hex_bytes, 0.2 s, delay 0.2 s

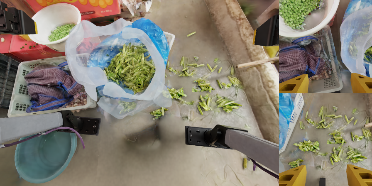R 323 245 217, 0 89 45, 100 0 0, 45. L -367 251 287, 3 90 44, 100 -1 -6, 46. Camera 737, -5 96 29, 100 5 0

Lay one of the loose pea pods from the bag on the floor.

7F25908D486284A764B368595CC92887B82172AC8F
